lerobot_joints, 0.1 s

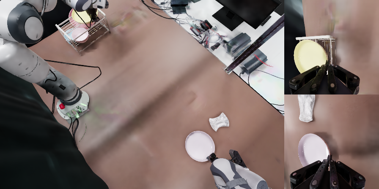R joints 7 12 19 -149 47 165 -13, 405 -314 36, 3 31 -95, -14 -94 -31, 4. L joints 16 -3 16 -135 23 136 13, 412 852 210, -4 27 -96, 5 -96 -28, 3. Camera 139 4 1053, 21 24 -95, 76 -64 0
{"right_j1.pos": 7.1, "right_j2.pos": 11.5, "right_j3.pos": 18.9, "right_j4.pos": -149.0, "right_j5.pos": 46.6, "right_j6.pos": 165.3, "right_j7.pos": -12.5, "right_grip.pos": 5, "left_j1.pos": 16.2, "left_j2.pos": -3.1, "left_j3.pos": 16.0, "left_j4.pos": -134.6, "left_j5.pos": 22.8, "left_j6.pos": 135.9, "left_j7.pos": 13.1, "left_grip.pos": 3}

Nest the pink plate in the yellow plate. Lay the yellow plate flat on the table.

{"right_j1.pos": 8.0, "right_j2.pos": 2.2, "right_j3.pos": 17.1, "right_j4.pos": -151.7, "right_j5.pos": 38.7, "right_j6.pos": 159.6, "right_j7.pos": -3.2, "right_grip.pos": 0, "left_j1.pos": 15.8, "left_j2.pos": -7.3, "left_j3.pos": 15.9, "left_j4.pos": -134.2, "left_j5.pos": 22.5, "left_j6.pos": 132.2, "left_j7.pos": 14.0, "left_grip.pos": 0}
